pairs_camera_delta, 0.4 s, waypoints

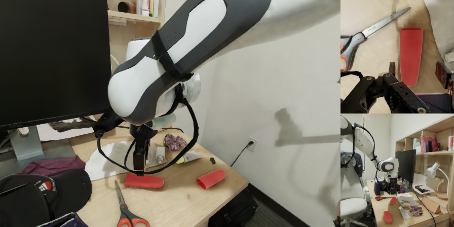R -82 154 512, -9 90 43, 3 -43 90, 62. Camera 440, 9 -90 -43

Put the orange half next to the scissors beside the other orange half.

position x=-4 y=+54 z=+26 rotation rx=-0.3 ry=-0.3 rz=-0.1 grip=-1
